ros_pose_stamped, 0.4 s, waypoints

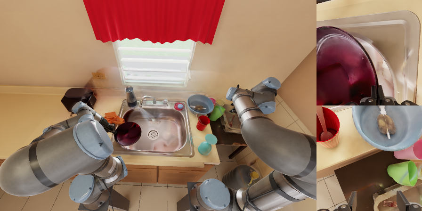R 527 -570 211, 26 17 -95, 91 -38 18, 61. L 362 284 83, 0 -46 -89, -1 89 -46, 6. Camera -101 -46 911, 67 2 -74, 4 -100 1
right_pose: {position: {x: 0.5266, y: -0.5699, z: 0.2107}, orientation: {x: 0.816, y: 0.556, z: 0.157, w: 0.004}}
right_gripper: {position: 0.0612}
left_pose: {position: {x: 0.3619, y: 0.2844, z: 0.0835}, orientation: {x: 0.003, y: -0.971, z: 0.238, w: 0.001}}
left_gripper: {position: 0.0056}

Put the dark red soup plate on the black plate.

right_pose: {position: {x: 0.6095, y: -0.6809, z: 0.0957}, orientation: {x: 0.610, y: 0.787, z: 0.091, w: 0.002}}
right_gripper: {position: 0.0450}
left_pose: {position: {x: 0.3409, y: 0.4530, z: 0.1232}, orientation: {x: 0.002, y: -0.971, z: 0.239, w: 0.002}}
left_gripper: {position: 0.0002}
